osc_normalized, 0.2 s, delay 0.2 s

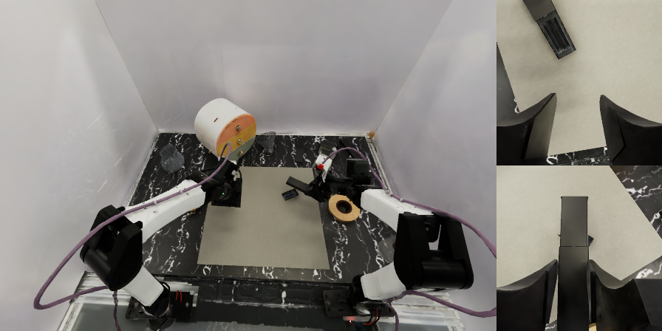R 363 -204 114, 49 75 -45, 84 -54 2, 34. L 316 91 105, 47 -16 -87, -13 -98 11, 50. Camera -81 8 817, 62 2 -78, -1 -100 -3

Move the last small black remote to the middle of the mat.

[0.078, -0.114, 0.042, -0.001, -0.012, -0.101, 0.60, 0.062, 0.014, -0.013, 0.027, -0.072, 0.057, -0.26]
